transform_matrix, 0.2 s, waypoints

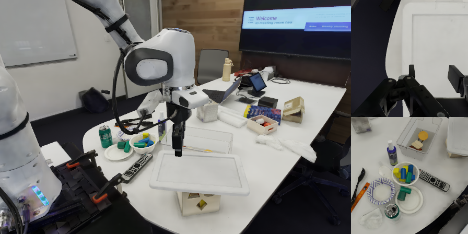R 371 -230 275, 0 0 -100, 80 59 0, 51. Camera 0 -570 635, 65 62 -44, 69 -73 -1
matrix: -0.595 0.804 0.004 0.371 0.804 0.595 0.002 -0.230 -0.001 0.004 -1.000 0.275; gripper: 0.051

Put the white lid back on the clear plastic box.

matrix: -0.613 0.790 0.000 0.354 0.790 0.613 0.003 -0.240 0.002 0.002 -1.000 0.279; gripper: 0.050
